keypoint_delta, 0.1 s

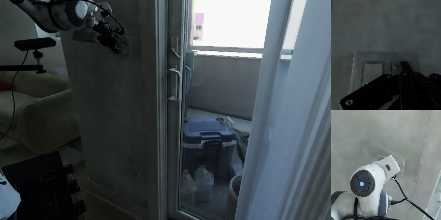R -246 109 969, 29 76 59, -88 -4 48, 1. Camera 521, 0 41 91, 100 1 0

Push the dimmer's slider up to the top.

R504484505498500500506500496
